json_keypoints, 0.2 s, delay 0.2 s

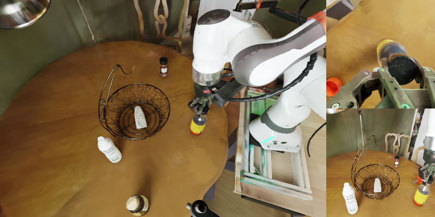R 317 104 204, -15 8 -99, 53 85 -1, 39. Camera 363 465 732, 16 -52 -84, -95 -30 0
{"arm": {"points": [335.3, 94.3, 322.3, 301.7, 78.6, 204.4, 332.8, 128.7, 203.7]}}

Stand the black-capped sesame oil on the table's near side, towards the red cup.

{"arm": {"points": [344.0, 89.6, 307.3, 321.1, 92.3, 189.1, 331.8, 109.2, 189.1]}}
